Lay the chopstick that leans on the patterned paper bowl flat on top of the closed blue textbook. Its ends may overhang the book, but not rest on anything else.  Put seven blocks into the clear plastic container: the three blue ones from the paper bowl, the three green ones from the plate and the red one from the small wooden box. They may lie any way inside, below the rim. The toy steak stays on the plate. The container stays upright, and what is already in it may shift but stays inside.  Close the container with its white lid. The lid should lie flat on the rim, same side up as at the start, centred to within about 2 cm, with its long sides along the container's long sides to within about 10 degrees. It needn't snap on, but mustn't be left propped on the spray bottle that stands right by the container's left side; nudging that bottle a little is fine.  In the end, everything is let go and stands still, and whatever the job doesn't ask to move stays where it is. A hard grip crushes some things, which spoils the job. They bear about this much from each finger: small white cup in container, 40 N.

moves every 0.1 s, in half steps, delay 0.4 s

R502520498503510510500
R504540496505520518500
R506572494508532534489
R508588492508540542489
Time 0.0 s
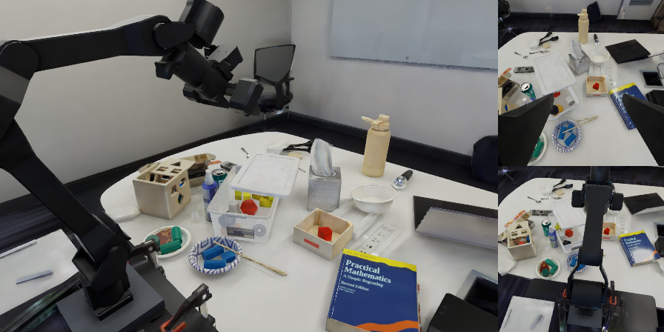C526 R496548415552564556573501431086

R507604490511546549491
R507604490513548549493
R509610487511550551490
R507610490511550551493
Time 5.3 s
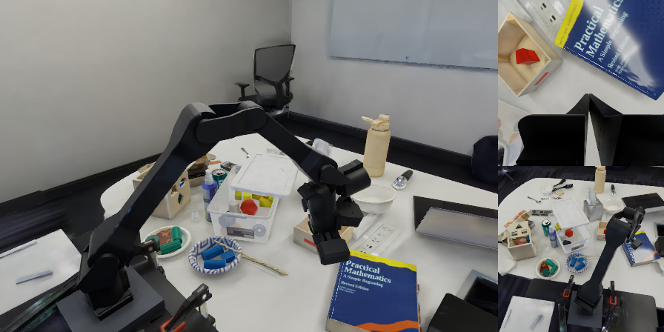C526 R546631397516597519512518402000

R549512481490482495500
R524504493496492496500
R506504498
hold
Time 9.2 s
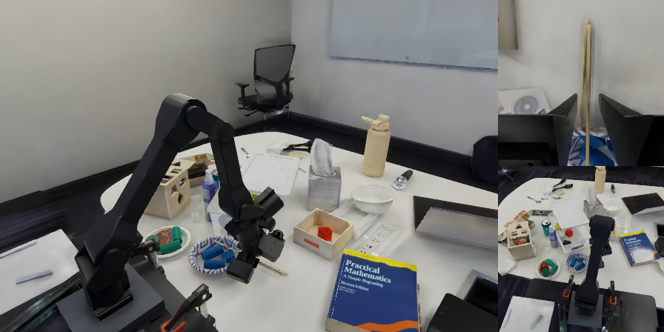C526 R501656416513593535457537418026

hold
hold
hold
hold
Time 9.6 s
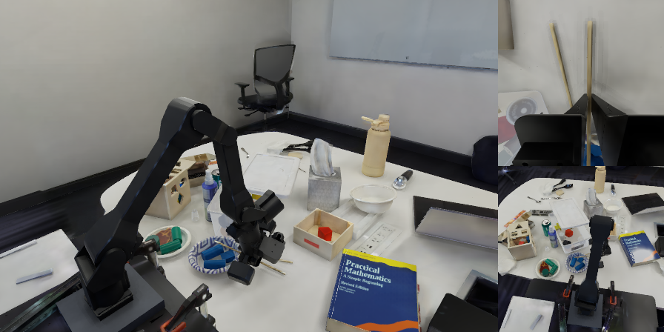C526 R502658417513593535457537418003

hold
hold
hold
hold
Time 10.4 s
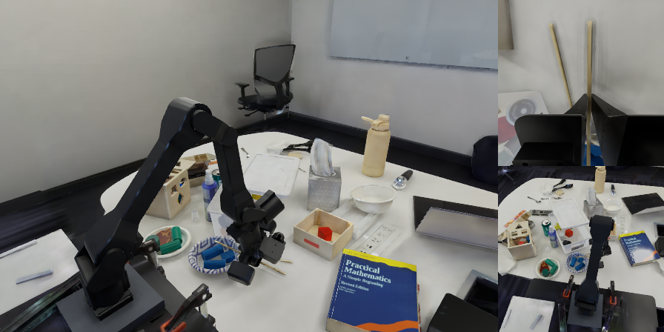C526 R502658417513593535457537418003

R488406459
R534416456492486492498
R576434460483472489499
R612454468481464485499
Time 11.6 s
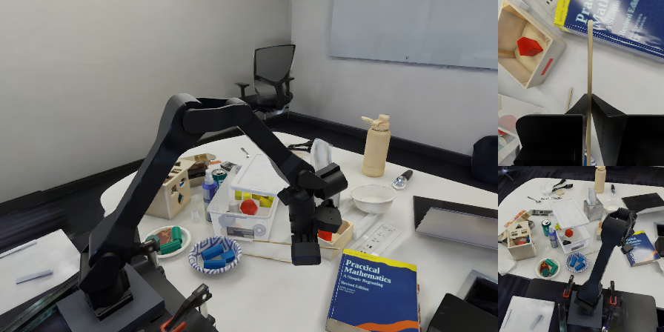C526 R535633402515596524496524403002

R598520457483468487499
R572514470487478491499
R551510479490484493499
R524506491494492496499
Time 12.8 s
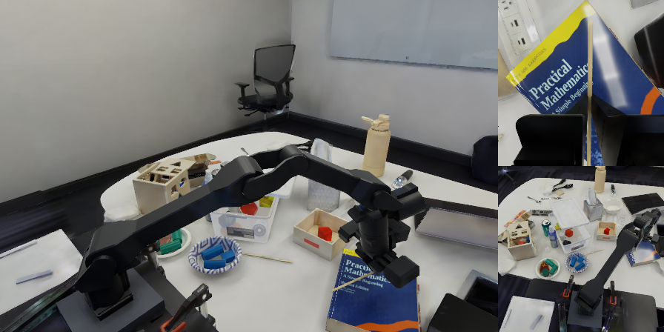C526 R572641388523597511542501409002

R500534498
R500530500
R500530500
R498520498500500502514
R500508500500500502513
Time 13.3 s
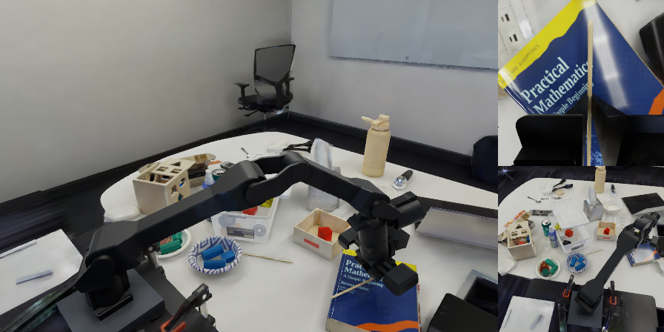C526 R572646387523597511541501409002

R498504500500500500511
R498506500
R498504500
R498504500
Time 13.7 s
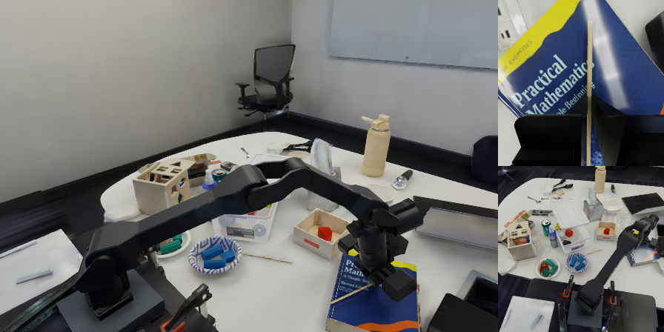C526 R573650387524597511541500409010

R498504500
R498504500
hold
hold
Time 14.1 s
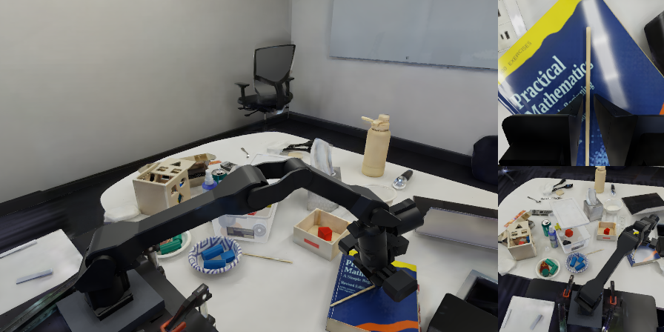C526 R573650387524596511541500409013

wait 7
R498504498
hold
R498504500
hold
hold
hold
R498474500
R500446498
R479420515500510502500
R454410533500518506500
R419450556501532514500
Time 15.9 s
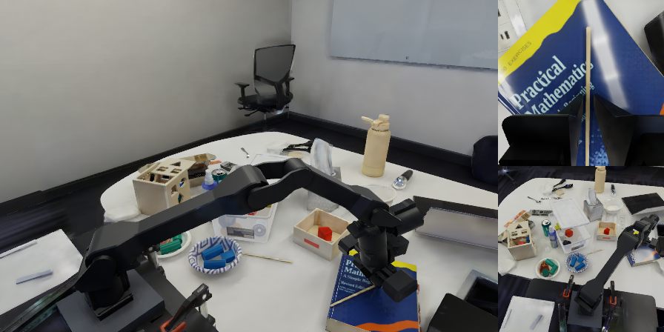C526 R573649387524597511541500409013

R398490568501540518500
R388510574501546518506
R390508574499544518506
R392506572499544518505
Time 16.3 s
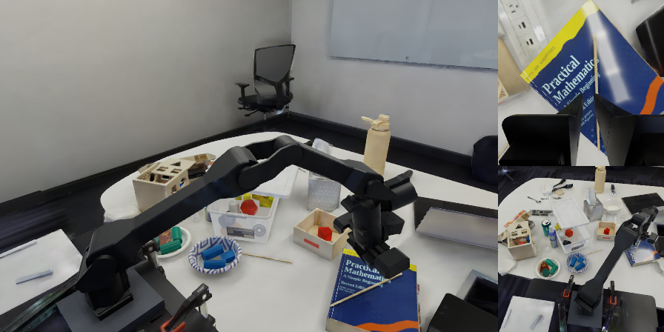C526 R566636392521597509533502406013

R390506574501544518500
R396514570501546518500
R402516567501546520500
R434524546501528512500
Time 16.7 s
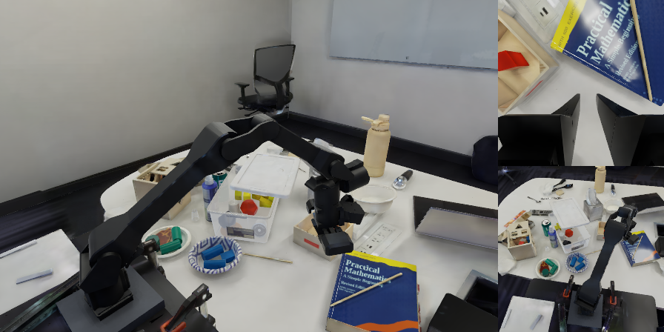C526 R541637408508600501499501400020

R463538524498510504500
R488524507
R496506502
R502496502
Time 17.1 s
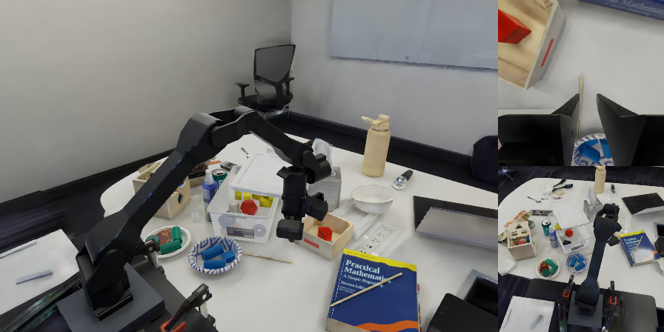C526 R524639419498600499473499404021

R504496502
R504496502
hold
hold
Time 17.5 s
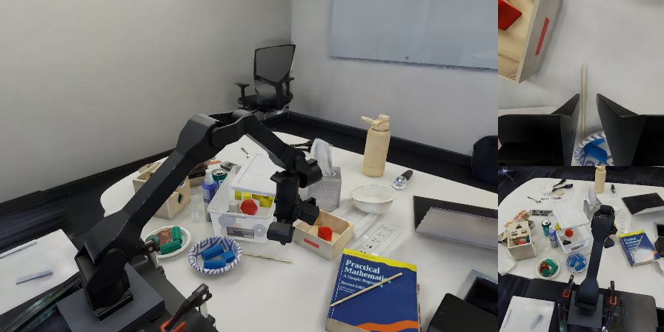C526 R520643421497600498472498404021

hold
R500524500
R500550502
R502562500
R500560502
R500546502
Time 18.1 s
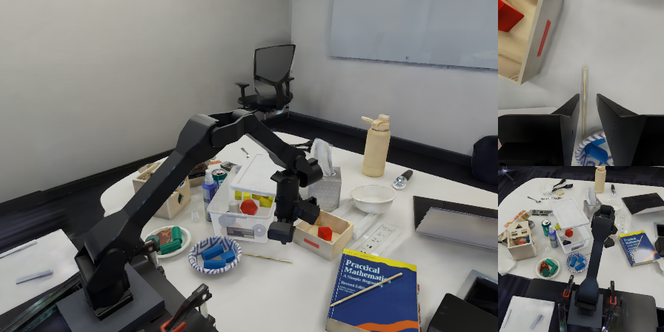C526 R521643421498600499472498404021

R500538502
R502530502
R502530502
R500518500502500500491
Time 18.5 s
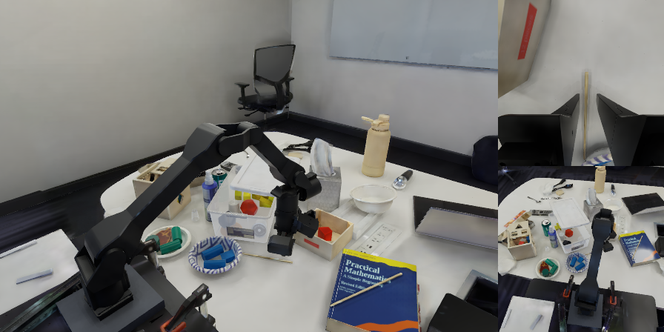C526 R521655421497600499472498404021

R500506502502500500491
R500500500500500500493
hold
R502500500500500500494
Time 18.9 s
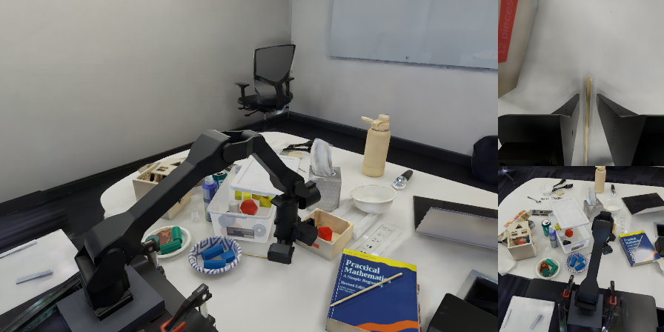C526 R521661421498600499471498404018

hold
hold
hold
hold
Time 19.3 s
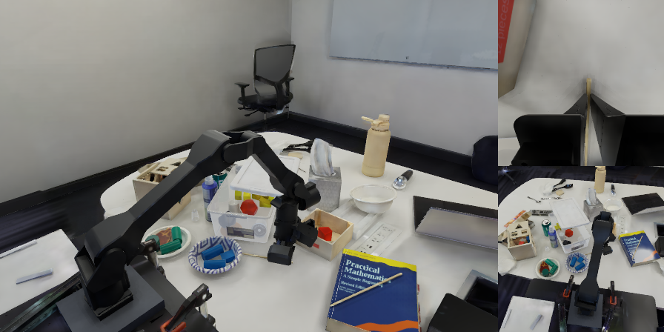C526 R521661421498600499471498404003

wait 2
R495500488500510500499
R491500474500518500499
R486500467500524500499
R486502467500524500499
R486500469500524500499
R488498473500522500499
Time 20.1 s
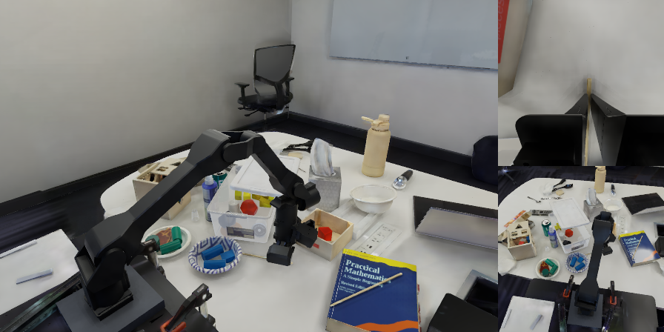C526 R520661420498600499468498405002

R493500484500512500514
R496500496500502500513
R500500500500500500511
hold
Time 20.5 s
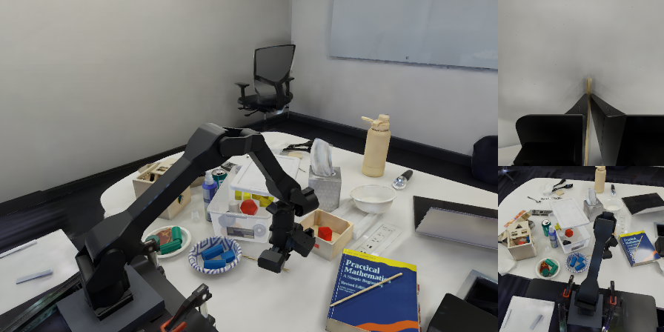C526 R517661414498600499453498412002

hold
hold
hold
hold
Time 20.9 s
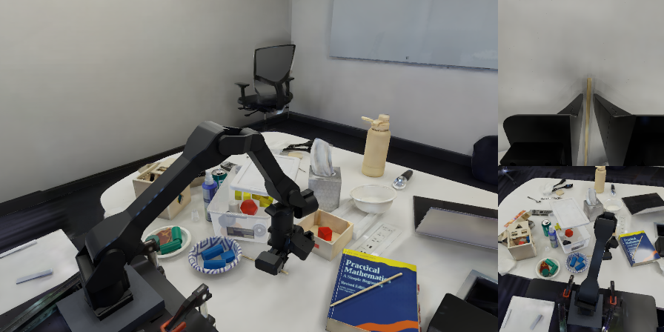C526 R517661412498600499450498414013

hold
R500474500
R498450500
R510420507500496498500
R517408513500494498500
R533422526501470484509
R540450532500446472509
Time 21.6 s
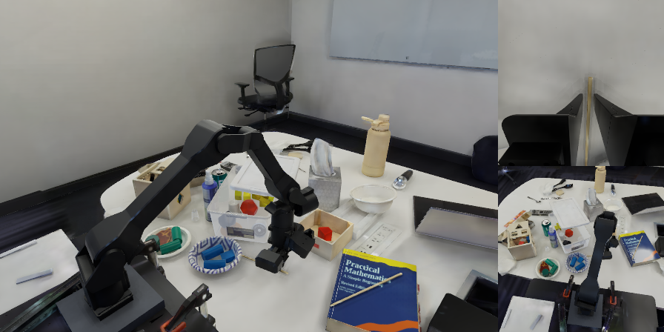C526 R517658413498600499450498414013

R550470543500434466512
R557474549500434466507
R559476551500436466512
R559478551500436468506
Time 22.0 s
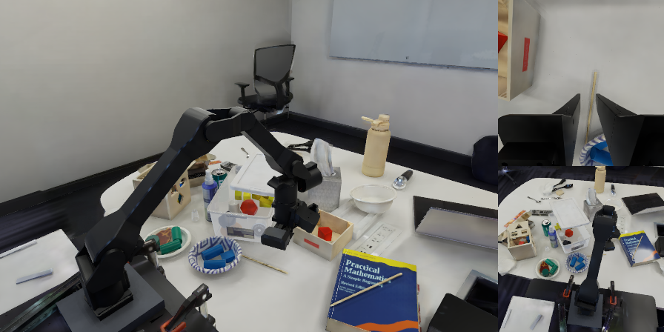C526 R523642417507600500468503405024

R557478547500436468512
R555478549502434468507
R548486541502442470510
R542492536500448472500
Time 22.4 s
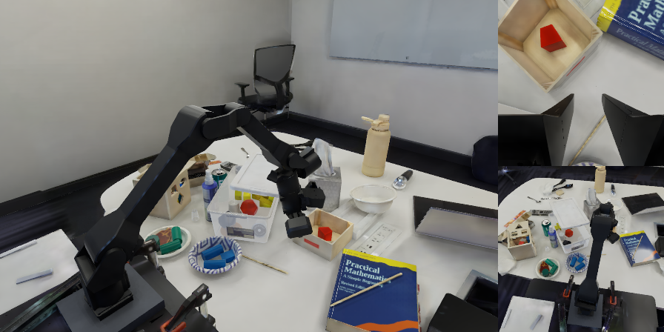C526 R533638426525596508508507401037

R536508530499470486500
R531520526500490496500
R519516515
R506506506
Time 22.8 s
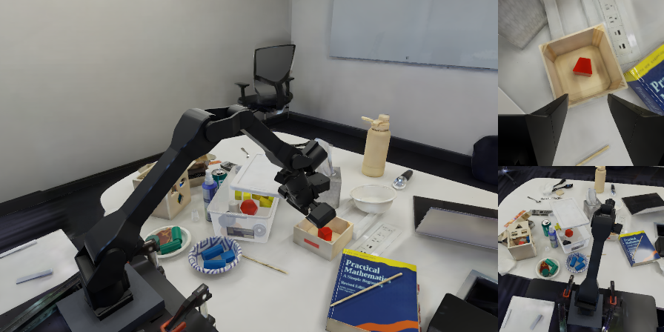C526 R544635435537590524550503414051

hold
hold
hold
R508526508496500504500
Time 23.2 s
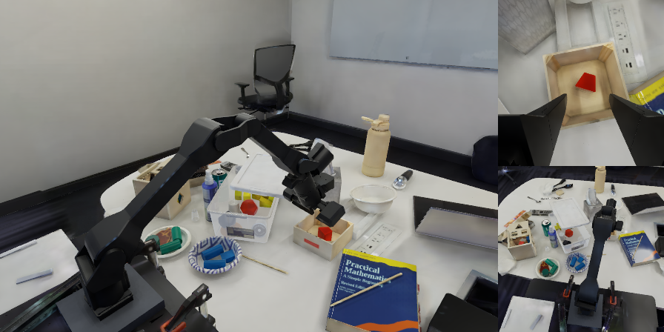C526 R549638439538588528558501418053

R515554513492502508500
R521570515494502508500
R523570517494502506500
R521556517
R519542513
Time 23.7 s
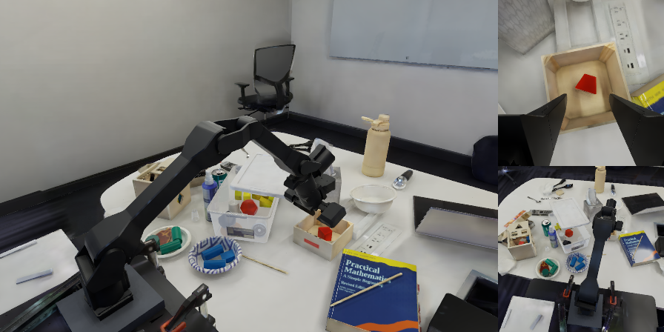C526 R550641440537589527558501418053

R512522507502500500471
R502508502502500500471
R500502500500500500485
R500502500500500500490
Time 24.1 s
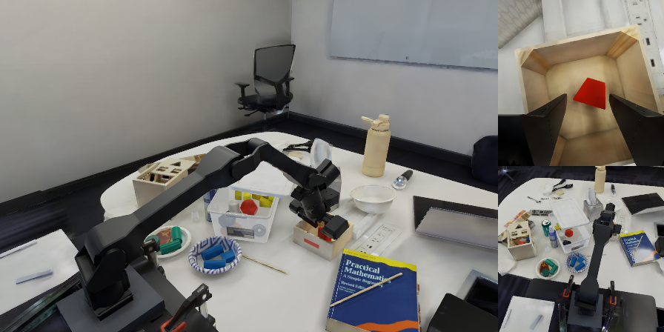C526 R554654443534591523557500418053

R500498502500500500490
R498500500500500502490
hold
hold
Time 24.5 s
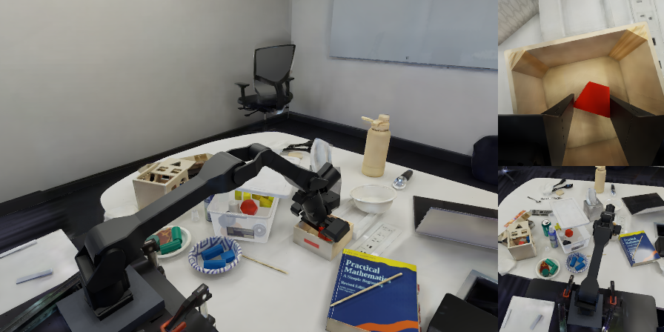C526 R555656444534591524557500418034

hold
hold
R494474496
R490448493
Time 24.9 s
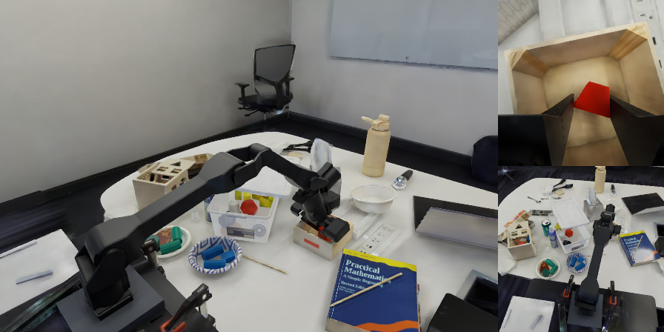C526 R555656444534591524557500418034

R471416492500498500490
R455400488
R422408494492476504490
R398426498486458507490
R380444503484448509490
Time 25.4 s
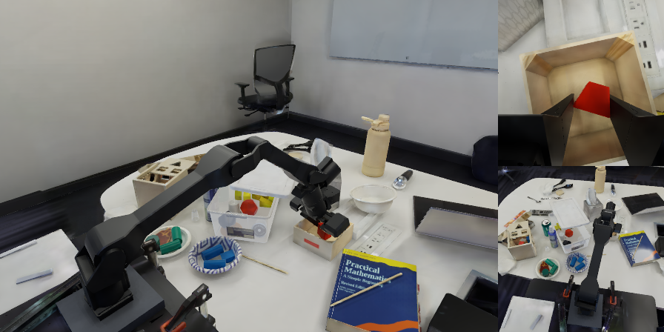C526 R552646443533591524557500418034

R376448503484450509490
R374458503485448511490
R372464503485446511490
R376484503484452509490
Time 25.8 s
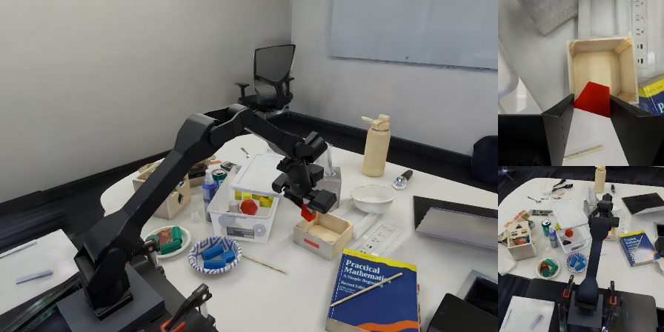C526 R534630442524594524575498433034

R384494502486456507490
R410506501490468507490
R436508501492476504490
R470504500496488502490
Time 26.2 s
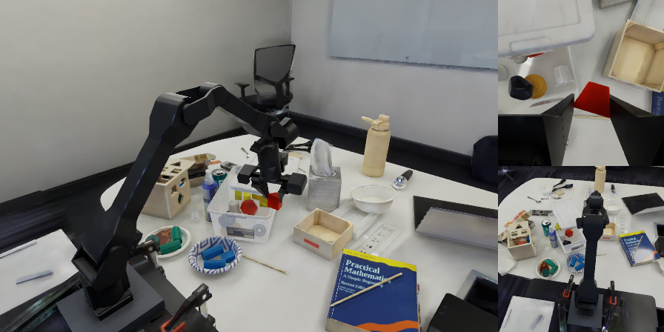C526 R513622443510597521592499460034

R490500501
hold
hold
hold
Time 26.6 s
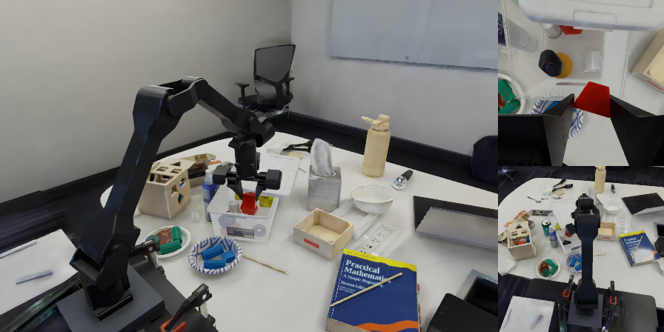C526 R496623444502599516598501480034

hold
hold
hold
hold
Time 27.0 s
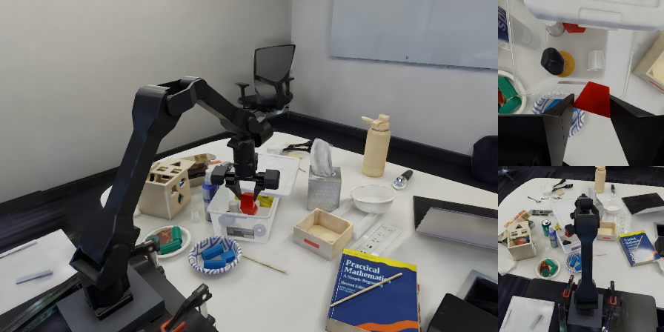C526 R496622444502599516598501481034

R499510522498502500490
R497518546498504500490
R494532570496508502490
R497544584494510502490
R497560562496506500490
R500572532
R503572510
R502562506
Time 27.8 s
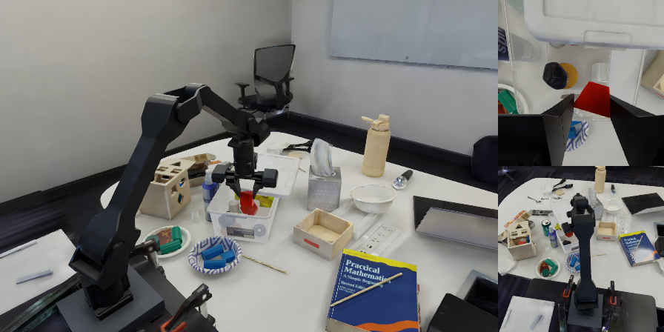C526 R495627454501599514597502478034

R502550508
R502546508
R502526504500500500514
R502508502500500500514
